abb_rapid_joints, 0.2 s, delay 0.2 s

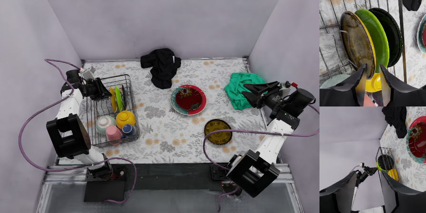R joints -43 60 49 -14 -68 64, 284 -335 308, 88 45 -17, -13 -13 -98, 42. L joints 17 91 69 -35 36 -5, 371 310 158, 59 -44 -68, 0 -84 55, 21. Camera -181 17 960, 51 2 -86, 0 -100 -3
T_ROB_R: MoveAbsJ [-42.7,60.2,49.1,-14.3,-67.8,64.0], vmax, fine, tool0;
T_ROB_R: g_MoveTo 42.0;
T_ROB_L: MoveAbsJ [16.6,90.5,68.6,-35.3,36.3,-5.0], vmax, fine, tool0;
T_ROB_L: g_MoveTo 21.4;

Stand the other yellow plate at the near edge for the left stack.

T_ROB_R: g_MoveTo 42.3;
T_ROB_L: MoveAbsJ [15.0,90.9,66.3,-31.2,36.2,-7.4], vmax, fine, tool0;
T_ROB_L: g_MoveTo 19.7;
